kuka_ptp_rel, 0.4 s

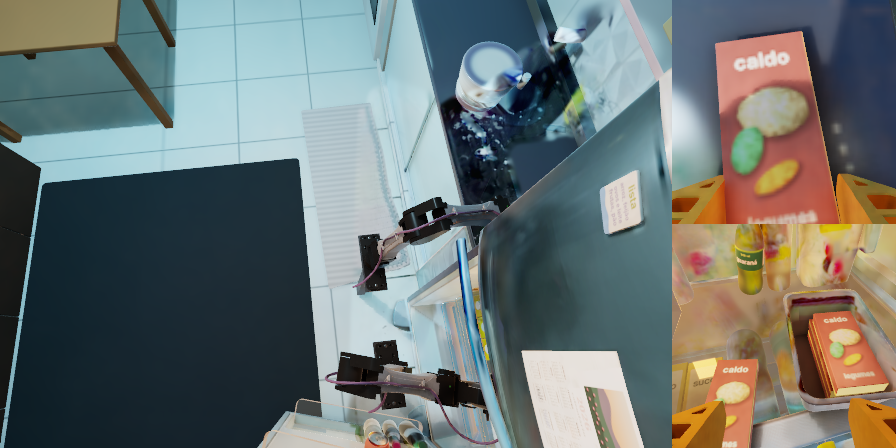R joints -16 52 28 5 -2 -1, 318 -278 102, 92 -23 -33, -24 -97 0, 59. L joints 5 106 86 -36 5 6, 477 215 53, 57 -4 -82, -5 -100 1, 48. Camera -166 -89 1248, 4 31 -95, 99 -11 0

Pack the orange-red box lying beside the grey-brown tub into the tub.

R: PTP_REL {A1 9.84, A2 11.20, A3 1.50, A4 9.32, A5 4.88, A6 2.28}
R: GRIP(59.4)
L: PTP_REL {A1 -0.12, A2 0.02, A3 0.02, A4 -0.08, A5 -0.28, A6 0.06}
L: GRIP(37.2)
